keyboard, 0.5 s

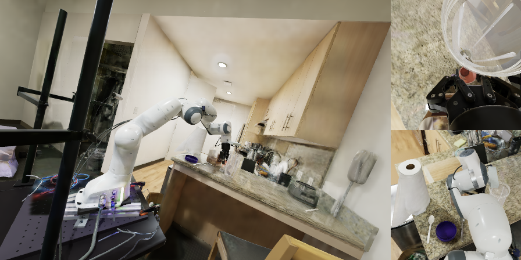R 345 267 1014, 22 94 -26, -75 -1 -66, 48. Camera 344, 3 8 100, 95 -30 0

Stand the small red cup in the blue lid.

> a48 r8 i2 e15 j1 x40
